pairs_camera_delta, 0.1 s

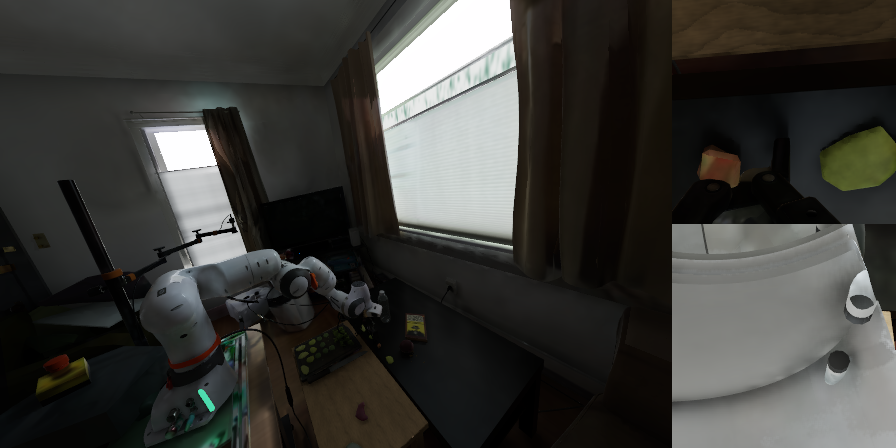R 201 629 1048, 25 94 24, -33 -15 93, 60. Camera 885, -18 -96 -22

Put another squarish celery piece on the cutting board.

position x=+2 y=-2 z=+4 rotation rx=+0.2 ry=-0.2 rz=-0.2 grip=-1
